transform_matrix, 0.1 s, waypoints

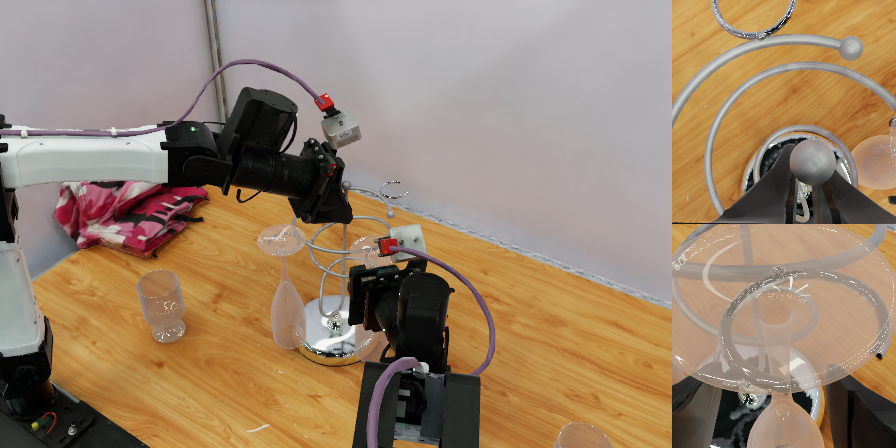R 351 -73 181, 65 76 -4, 76 -65 -3, 52. L 391 -5 260, 71 -55 -44, -61 -79 -1, 6. Camera -237 -397 820, 66 43 -62, 55 -84 0
right matrix: 0.045 0.758 0.650 0.351 0.011 -0.651 0.759 -0.073 0.999 -0.027 -0.038 0.181; gripper: 0.052
left matrix: 0.342 -0.612 0.713 0.391 -0.278 -0.791 -0.545 -0.005 0.898 -0.011 -0.441 0.260; gripper: 0.006

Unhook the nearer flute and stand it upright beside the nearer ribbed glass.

right matrix: 0.024 0.743 0.669 0.358 0.017 -0.670 0.742 -0.074 1.000 -0.006 -0.029 0.185; gripper: 0.051
left matrix: 0.341 -0.615 0.711 0.390 -0.275 -0.788 -0.551 -0.006 0.899 -0.008 -0.438 0.260; gripper: 0.000
